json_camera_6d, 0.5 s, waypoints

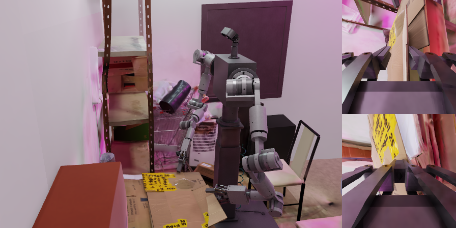R 50 346 1874, -29 79 -55, 10 59 80, 0. L 206 426 1603, -86 10 50, 32 87 38, 36. Camera 1060, 0 -94 -34
{"right": {"position": [0.050, 0.346, 1.874], "rotation": [-0.951, -0.177, 0.255, 0.104, 0.593, 0.798], "gripper": 0.000}, "left": {"position": [0.206, 0.426, 1.603], "rotation": [0.394, -0.489, 0.778, 0.320, 0.866, 0.383], "gripper": 0.036}}

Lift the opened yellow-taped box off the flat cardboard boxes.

{"right": {"position": [0.050, 0.350, 1.874], "rotation": [-0.950, -0.179, 0.255, 0.102, 0.595, 0.798], "gripper": 0.000}, "left": {"position": [0.201, 0.417, 1.628], "rotation": [0.393, -0.493, 0.776, 0.321, 0.864, 0.387], "gripper": 0.034}}
